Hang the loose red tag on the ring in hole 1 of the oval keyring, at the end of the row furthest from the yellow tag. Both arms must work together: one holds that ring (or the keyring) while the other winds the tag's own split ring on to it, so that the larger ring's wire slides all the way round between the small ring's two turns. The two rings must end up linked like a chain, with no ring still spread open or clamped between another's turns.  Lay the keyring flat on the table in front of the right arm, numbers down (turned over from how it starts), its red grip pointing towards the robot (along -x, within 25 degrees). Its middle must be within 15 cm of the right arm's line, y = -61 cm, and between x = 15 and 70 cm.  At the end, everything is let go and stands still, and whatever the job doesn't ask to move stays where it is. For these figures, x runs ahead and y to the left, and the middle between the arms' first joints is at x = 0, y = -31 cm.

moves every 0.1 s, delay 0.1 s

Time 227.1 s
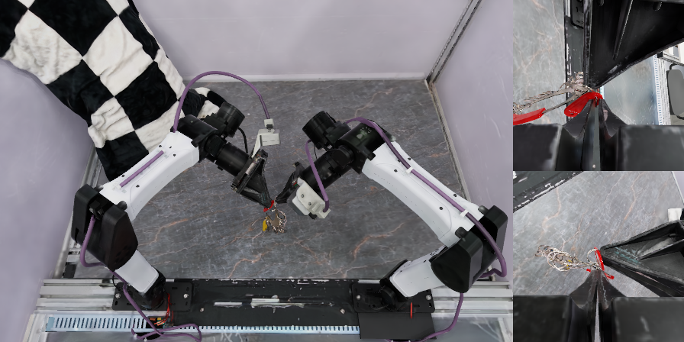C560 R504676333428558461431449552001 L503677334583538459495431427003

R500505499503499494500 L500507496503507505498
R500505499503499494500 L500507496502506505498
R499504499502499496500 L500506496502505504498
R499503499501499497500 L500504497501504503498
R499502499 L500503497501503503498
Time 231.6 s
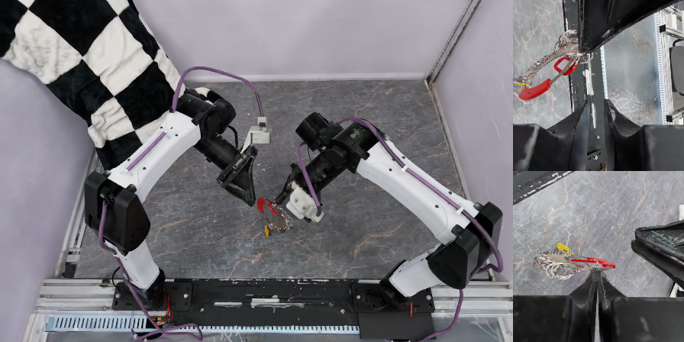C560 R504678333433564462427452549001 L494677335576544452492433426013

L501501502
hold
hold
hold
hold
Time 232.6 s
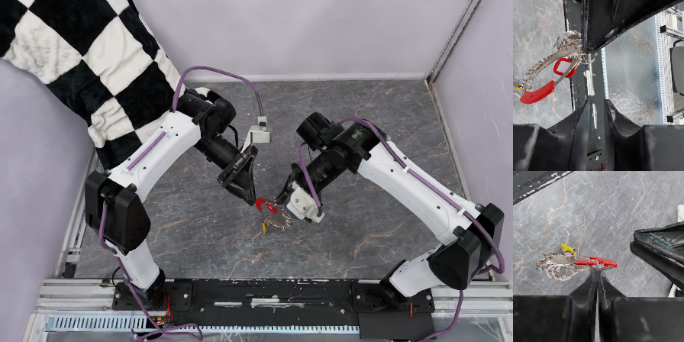C560 R504677333433564463427451548001 L494677336576544452492433426013

hold
hold
hold
hold
hold
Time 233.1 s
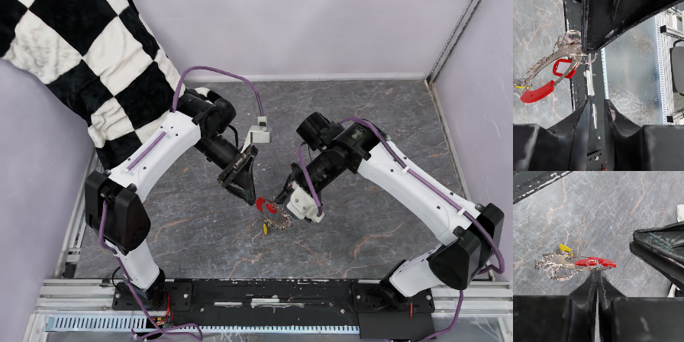C560 R504677333432564463427451548001 L494677336576544453492433426013

hold
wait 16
L490499506501494502500
L481498511502488503500
L473498516503482505500
L469498514504480506500
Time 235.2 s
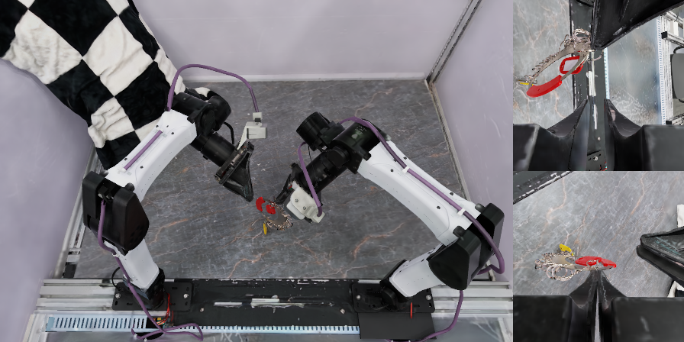C560 R504677333432564463427451548001 L491676339579544458498433426013

R509498507499506496500 L469499512503480507500
R518495514498513492500 L470503513502480508500
R526493520497519489500 L471506515501479509500
R532490523498522487500 L471507515501479509500
R534489523498523487500 L472506515501479508500
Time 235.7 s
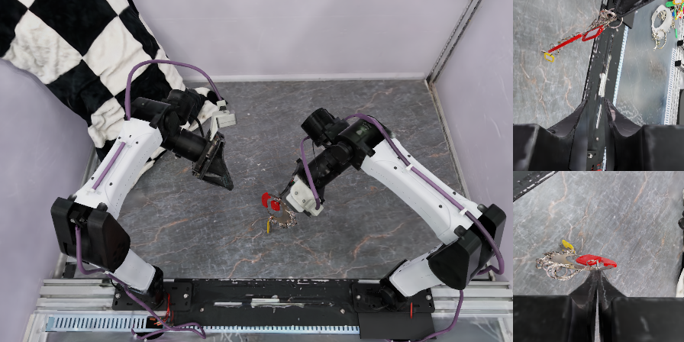C560 R508677337432566468431456557001 L480674345585549482521435427013

R536490522498524486500 L472506515501479507500
R536490521498525487500 L472506515501478507500
R536491521498526487500 L472507516501478506500
R536492521498526487500 L472506516501478506500
R535491521498527488500 L472506517501478505500
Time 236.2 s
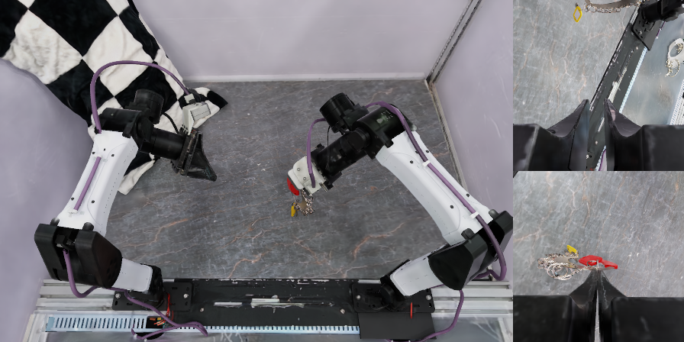C560 R518674346434573484445466576001 L469673351584553505543438435013

R535492522498527489500 L473506517501478505500
R535493522498527489500 L473507517501478505500
R535493522499527490500 L481506513501484504500
R534492522499527490500 L489507508501490504500
R533494522499528491500 L495508505501495503500
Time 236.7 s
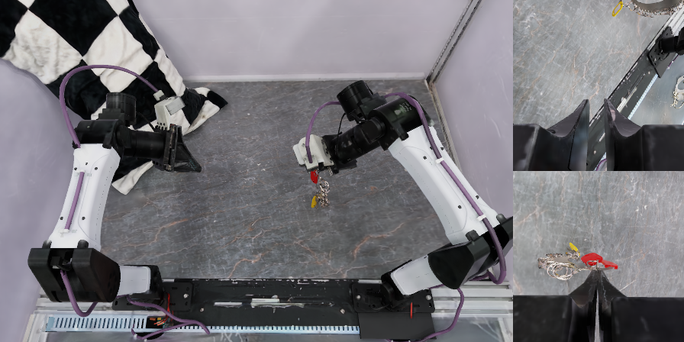C560 R528672354439579501467474591001 L460672356579555526559439447013

R533494523500528491500 L497509503500497503500
R533495524500529492500 L497509502501498503500
R532494525501529493500 L497508501501498503500
R531493527502529494500 L498507501501499503500
R530493529502529494500 L499503501
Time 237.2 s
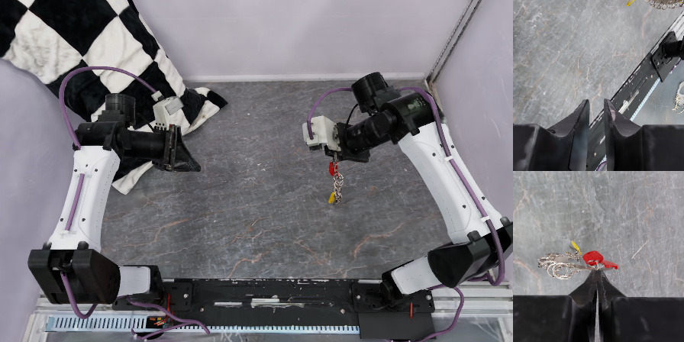C560 R538671360447584515495480598001 L459674357578556528562440449013

R523494524503522495500
R521494524504520496500
R519497524503519496500
R520497524503519496500
R516497522504515496500
